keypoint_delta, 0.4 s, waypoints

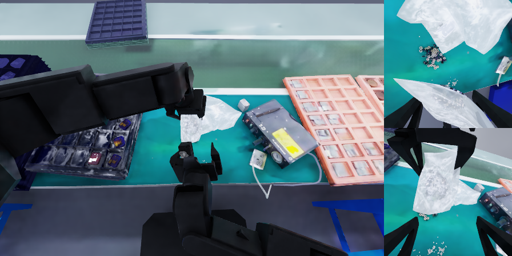R 20 454 196, 10 34 93, 96 -27 -1, 80. L -2 449 300, 21 98 -1, 97 -21 -13, 65. Base. Camera 603, 0 87 50, 100 -1 0

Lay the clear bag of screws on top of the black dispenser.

R491507501499493506515492498 L496501496498498513517498495 B500500500
